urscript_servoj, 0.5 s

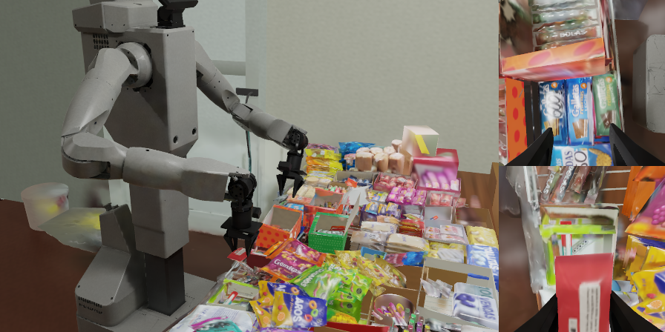R joints -46 -58 62 89 16 -21 79, 572 -353 189, -3 2 -100, 99 11 -3, 39. L joints 17 42 -35 -102 -9 32 69, 499 131 175, 4 -52 -85, -100 -7 -1, 46. Torso joints -298. Base. Camera 1214 -1496 933, -45 83 -34, 88 47 0
servoj([-0.8056, -1.0093, 1.0879, 1.5459, 0.2864, -0.3579, 1.3749]) # right
rq_move(146) # right
servoj([0.3022, 0.7398, -0.6159, -1.7852, -0.1643, 0.5647, 1.2024]) # left
rq_move(123) # left
set_torso([-0.298])
set_base([0.000, 0.000, 0.0000])

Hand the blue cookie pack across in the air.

servoj([-0.8215, -0.9573, 1.1895, 1.4553, 0.4687, -0.4113, 1.3474]) # right
rq_move(161) # right
servoj([0.3216, 0.7265, -0.7015, -1.6983, -0.2517, 0.5596, 1.1775]) # left
rq_move(125) # left
set_base([0.000, 0.000, 0.0007])
